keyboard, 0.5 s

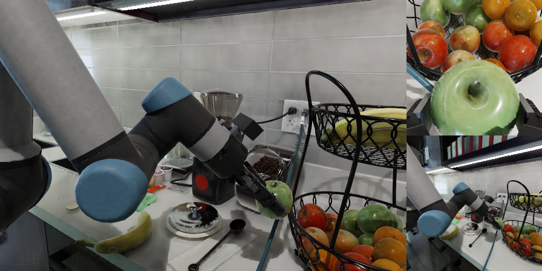R 140 232 464, 73 68 7, 10 -1 -99, 64. Camera 392, 1 23 97, 100 -3 0

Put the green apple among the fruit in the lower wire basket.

> d25 w2 e1 l4 x40
